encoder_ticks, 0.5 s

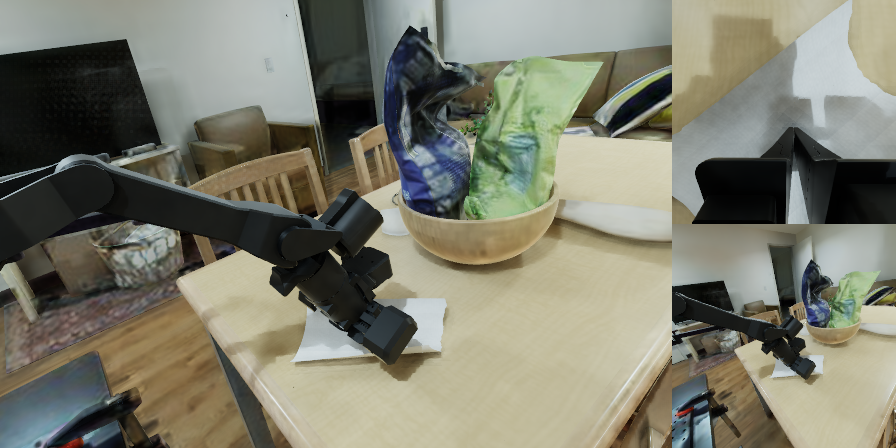R joints -4 130 93 -26 -2 -3, 528 -29 16, 45 1 -89, 0 -100 -1, 0. Camera 253 -375 409, 52 74 -42, 76 -63 -16
2004,3522,3104,1749,2023,2015,0

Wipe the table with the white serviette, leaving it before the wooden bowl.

1962,3536,3125,1732,2012,1970,0
